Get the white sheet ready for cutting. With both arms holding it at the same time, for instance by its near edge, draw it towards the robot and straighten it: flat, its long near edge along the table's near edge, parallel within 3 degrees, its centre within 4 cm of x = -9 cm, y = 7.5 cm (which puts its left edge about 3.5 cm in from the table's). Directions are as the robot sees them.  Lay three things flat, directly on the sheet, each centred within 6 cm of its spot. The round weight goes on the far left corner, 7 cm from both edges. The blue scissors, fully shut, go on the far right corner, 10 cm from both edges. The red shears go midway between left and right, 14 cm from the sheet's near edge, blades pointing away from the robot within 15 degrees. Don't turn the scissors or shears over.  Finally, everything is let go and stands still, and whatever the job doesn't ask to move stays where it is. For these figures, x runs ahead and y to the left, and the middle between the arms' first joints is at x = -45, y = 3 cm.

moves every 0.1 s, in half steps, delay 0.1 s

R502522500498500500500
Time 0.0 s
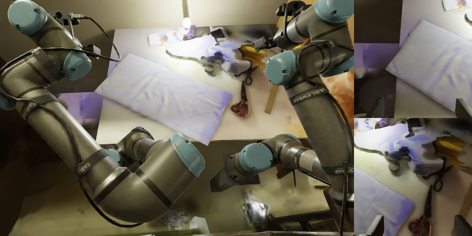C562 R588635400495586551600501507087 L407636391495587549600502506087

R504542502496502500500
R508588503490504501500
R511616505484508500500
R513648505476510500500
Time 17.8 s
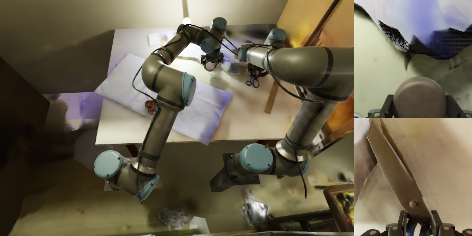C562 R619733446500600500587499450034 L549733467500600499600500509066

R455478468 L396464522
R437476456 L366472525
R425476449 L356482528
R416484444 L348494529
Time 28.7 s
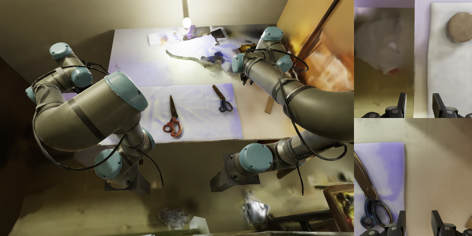C562 R595709414501600500600499504036 L383709392500600500600500504036

hold
hold
hold
hold
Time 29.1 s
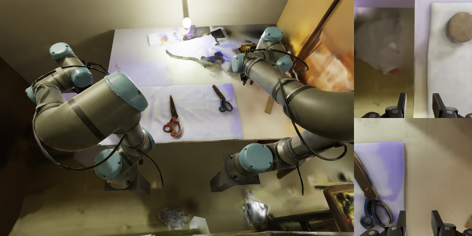C562 R595709414501600500600499504036 L383709392500600500600500504036

hold
hold
hold
hold
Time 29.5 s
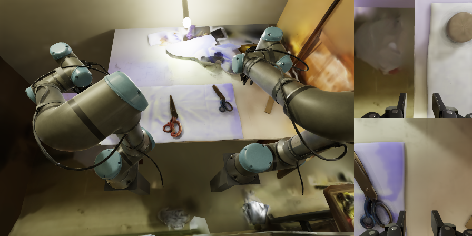C562 R595709414501600500600499504036 L383709392500600500600500504036

hold
hold
hold
hold
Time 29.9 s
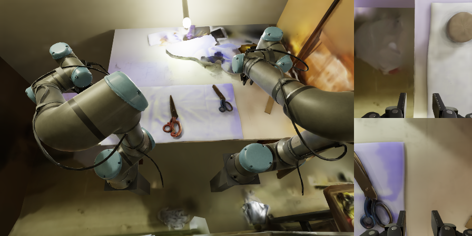C562 R595709414501600500600499504036 L383709392500600500600500504036

done
